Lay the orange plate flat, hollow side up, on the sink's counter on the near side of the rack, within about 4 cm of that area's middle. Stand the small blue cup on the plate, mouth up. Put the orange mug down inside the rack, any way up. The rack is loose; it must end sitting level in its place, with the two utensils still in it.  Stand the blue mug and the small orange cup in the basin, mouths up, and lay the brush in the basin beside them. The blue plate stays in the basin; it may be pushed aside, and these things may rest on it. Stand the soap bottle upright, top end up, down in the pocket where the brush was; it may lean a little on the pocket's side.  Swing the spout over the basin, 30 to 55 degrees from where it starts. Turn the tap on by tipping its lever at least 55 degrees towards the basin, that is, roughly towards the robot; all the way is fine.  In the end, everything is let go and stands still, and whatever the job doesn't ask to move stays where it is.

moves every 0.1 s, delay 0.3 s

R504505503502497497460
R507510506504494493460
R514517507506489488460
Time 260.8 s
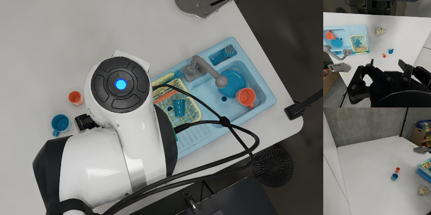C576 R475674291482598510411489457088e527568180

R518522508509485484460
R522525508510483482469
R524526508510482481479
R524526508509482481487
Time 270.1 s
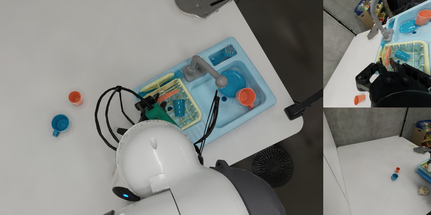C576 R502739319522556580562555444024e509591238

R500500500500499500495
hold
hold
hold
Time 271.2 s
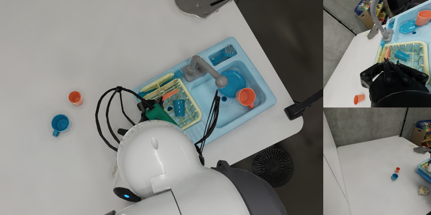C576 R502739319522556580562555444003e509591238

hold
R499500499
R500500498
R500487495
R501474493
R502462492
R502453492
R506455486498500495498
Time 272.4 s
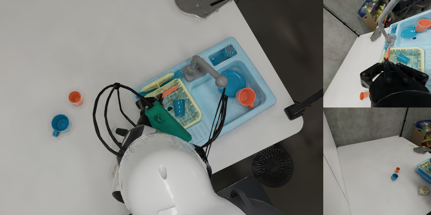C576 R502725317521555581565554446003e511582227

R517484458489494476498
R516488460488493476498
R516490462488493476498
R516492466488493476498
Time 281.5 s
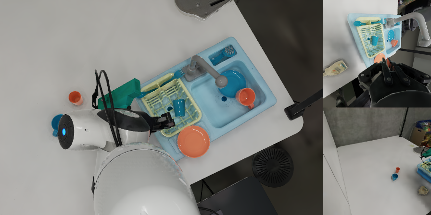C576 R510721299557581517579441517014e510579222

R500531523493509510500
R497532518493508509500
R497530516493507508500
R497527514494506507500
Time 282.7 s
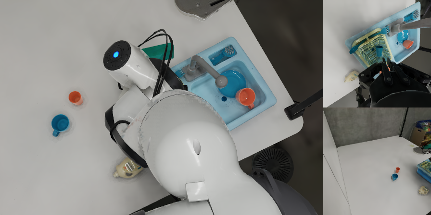C576 R513732314537593497593463504014e516588237

R495513498497501502500
R495510497497501502500
R494509497498501502500
R495509497498501501500
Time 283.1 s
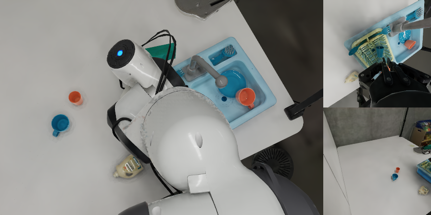C576 R513735315536593496593465503014e516590238

R495509496
R496508497
R498506498
R499503499
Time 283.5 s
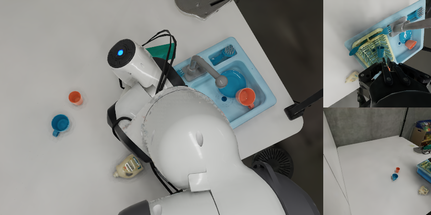C576 R512735315535594495594465503014e516590239

hold
hold
R501498499
R501498498
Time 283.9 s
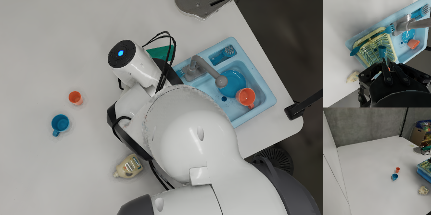C576 R512737314534594494594466503014e517591240

R501498498
R501498498
R501498499
R501498499
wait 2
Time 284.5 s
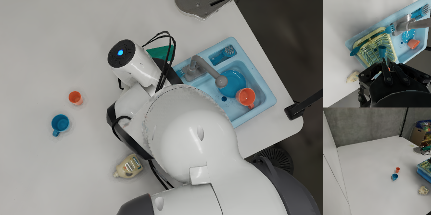C576 R512737314534594494594466503014e517591240

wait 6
R502511503500497500532
R504524506500495500532
R507535506500495500530
R508542506500495501521
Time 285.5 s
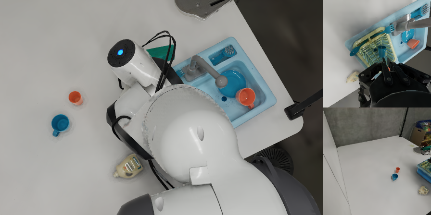C576 R512737314534594494594466503016e517592241

R507539508501495501513
R506536509501496501500
R505531510502497501500
R504527510502497501500
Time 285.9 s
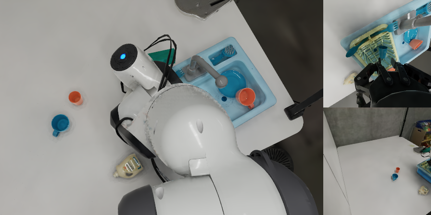C576 R514744313535593493594465506046e517595243

R504524509503497500500
R503522507503497500500
R503521506503498500500
R502520505503498501500
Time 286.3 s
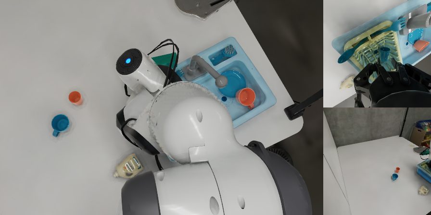C576 R515750313535593492594466507047e517598247

R502520505502498501500
R502519505502498501500
R502516505502497501500
R501514507503497500500
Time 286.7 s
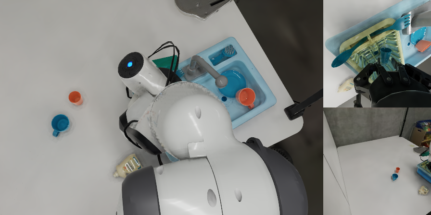C576 R516753312535593492594466507047e517600248

R501512507503497500500
R501511507503498500500
R500510507503498501500
R500510507502498501500
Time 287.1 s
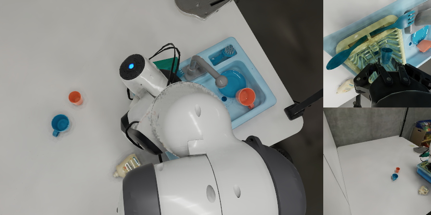C576 R516754312535593493594466507047e517601249

R501509505
R501507504
R500504503
R499501502
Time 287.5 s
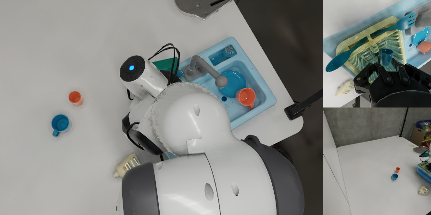C576 R516756313534594494594466507047e517602249

hold
hold
hold
R501499498
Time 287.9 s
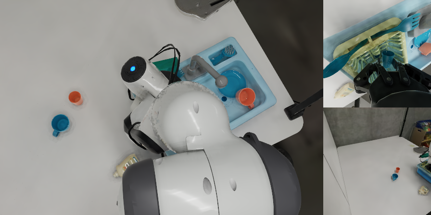C576 R516757314534594495594466508047e517603250

R501499498
R501499498
R501499498
R501499498
R501499498
R501499498
R500499498
R500499498
R500499498
R500499498
R500499498
R500499498500500500460
R500499498500500500460
R500498499500500500460
R500498499500500500464
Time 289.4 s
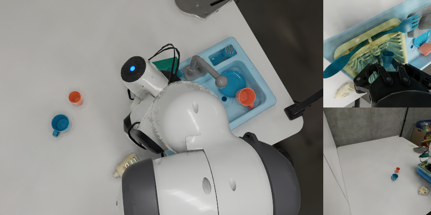C576 R516757314534594495594466508044e516603250

R500498500500500500464
R500498499500500500464
hold
hold
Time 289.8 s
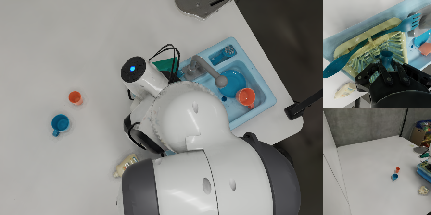C576 R516757314534594495594466508037e516603250

hold
hold
hold
hold
R500501499
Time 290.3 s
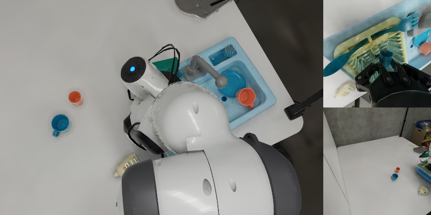C576 R516757314534594495594466508037e516603250

R500501498
R497487497
R494473497
R492459495503502498490
R492451492505504496490
R494449486510508493490
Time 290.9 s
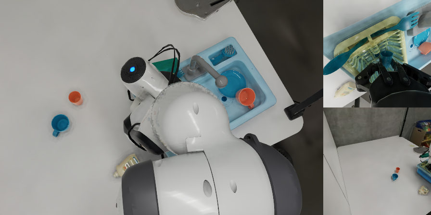C576 R516755313534594495594466508037e516600248

R497451482513510490490
R501456479516512489490
R504461479518513488490
R506466480519513489490
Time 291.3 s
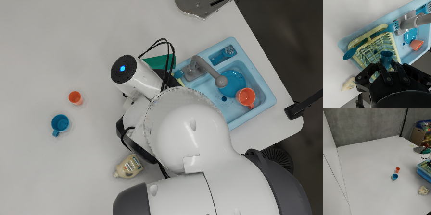C576 R513742312539592502592461499037e514592240

R507469482520513489490
R508473483521513490490
R508476485522512490490
R509479487522512491490
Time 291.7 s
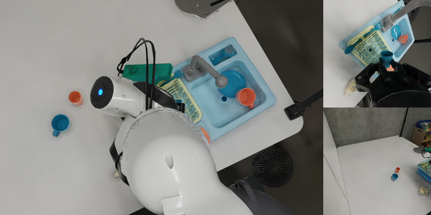C576 R514732307550586513586453479037e510585231

R509481488523512491490
R509484490523511491490
R509486491524511492490
R509489492524510492490
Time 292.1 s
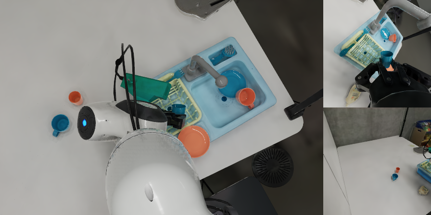C576 R516726301560576524577453458037e507581225

R509491493524509492490
R509493493525509492490
R510496494525508492490
R510500495525508492490
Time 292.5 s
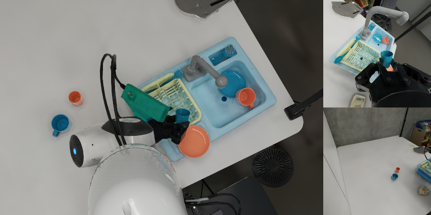C576 R518723297569564534568459440037e504580222

R511505496525508492490
R512510497525507492490
R512514498525507491490
R513520498525506491490
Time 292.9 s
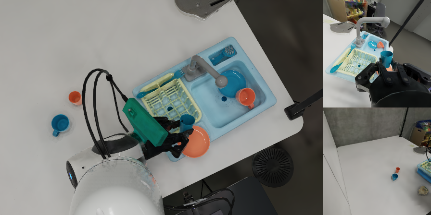C576 R521722293576550542560472425037e499582222

R513526499526505491490
R510530503523503492490
R507531506519502493490
R505528509515501494490
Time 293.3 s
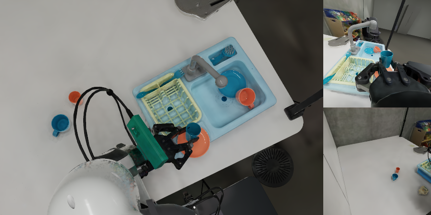C576 R526725289582534546552488416037e491589227

R502520511510500495490
R500517511507500496490
R499514510505500497490
R499513509504500498490
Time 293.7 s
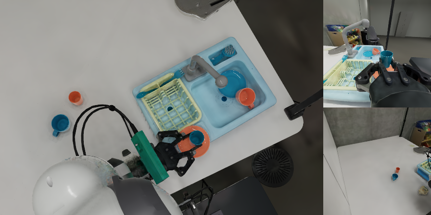C576 R528732287584523549550499414037e483598233

R499513508503500497490
R499513507502500497490
R499513506502500497490
R499512506502500497490
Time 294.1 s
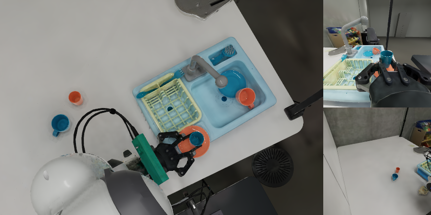C576 R528735287584522549550501413037e481602235

R498510506502500498490
R498508507502500498490
R498506507502500498490
R498505507502500498490
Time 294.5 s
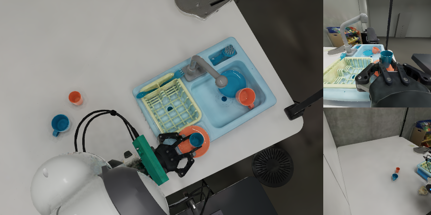C576 R529737286584521549550500414037e480604236

R498505507502500498490
R498505507502500498490
R499504506502500498490
R500503504
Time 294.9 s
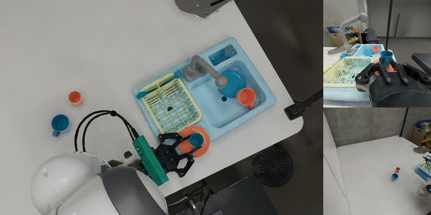C576 R528738287584521549550501414037e479605236

R501501502
hold
hold
R500498498
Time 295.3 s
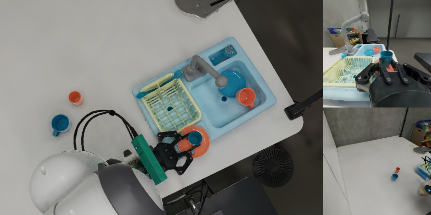C576 R528739288584519550551501414037e478607237

R500498498
R500498498
R500498498
R500498499
hold
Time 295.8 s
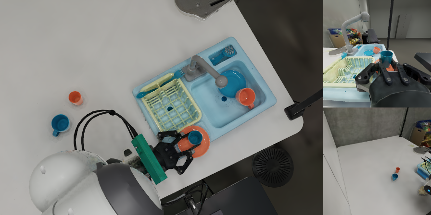C576 R528739289585519550551501414037e477608237

hold
hold
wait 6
R501500498
R501500498499500499520
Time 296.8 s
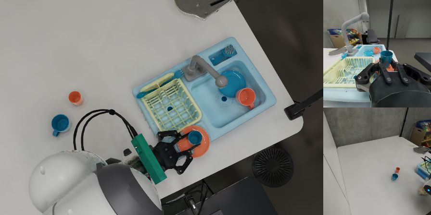C576 R528739289585519550550502414037e477608237

R501500499499500500520
R500500499499500500520
R500500500499500500514
R500500500499500500505
hold
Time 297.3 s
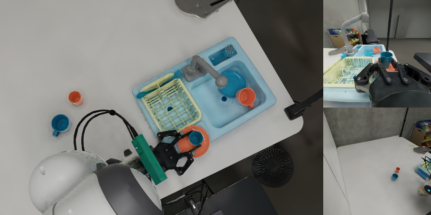C576 R528739288585519550550502414052e478608237

hold
hold
hold
hold
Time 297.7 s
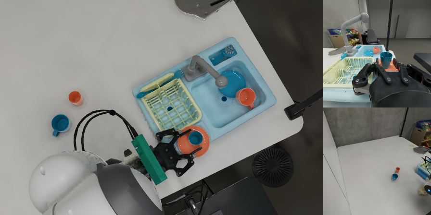C576 R528739288585519550550501414057e478607237

hold
hold
R500501499
R500501497
